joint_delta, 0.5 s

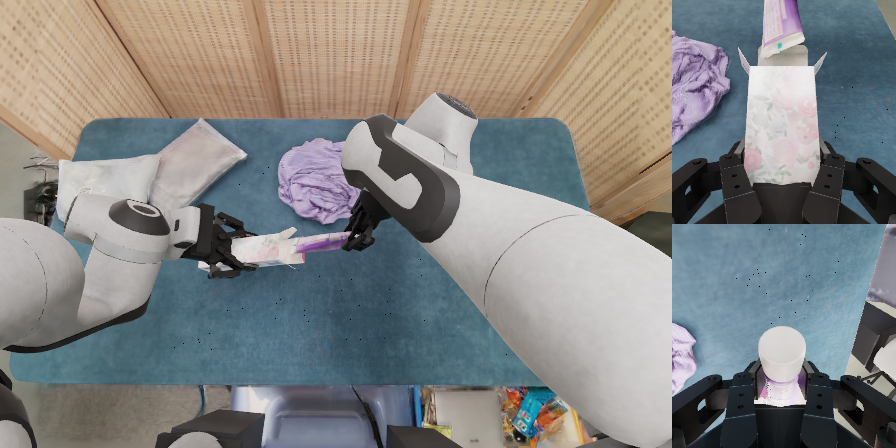R joints 17 14 -3 -121 33 115 44, 462 -21 177, -35 41 -84, -92 -1 38, 27. L joints -2 9 11 -145 -66 127 102, 434 187 112, 8 -70 -71, -99 -11 0, 53. Camera 225 -13 873, 36 3 -93, 8 -100 0

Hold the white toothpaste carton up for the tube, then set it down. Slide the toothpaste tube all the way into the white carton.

R512512512496510528503473 L500500500500500502500460
